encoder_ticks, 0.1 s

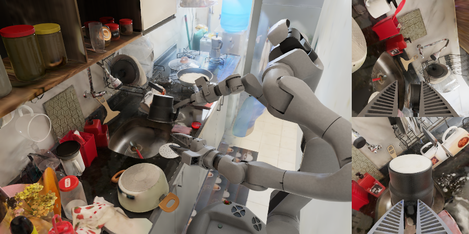R joints -81 -2 -16 -155 53 -45 -59, 449 -114 177, 83 4 -56, -28 -84 -47, 22. L joints 129 33 -25 -145 -99 5 -13, 347 195 214, 89 -42 -19, 2 -39 92, 41. Camera 15 1003 934, 30 -77 -56, -93 -37 0
1126,2030,1866,279,2647,1536,1376,22,3518,2419,1768,395,918,2109,1905,41

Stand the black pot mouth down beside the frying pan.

1125,1990,1786,280,2516,1530,1327,0,3520,2418,1770,395,922,2108,1910,43
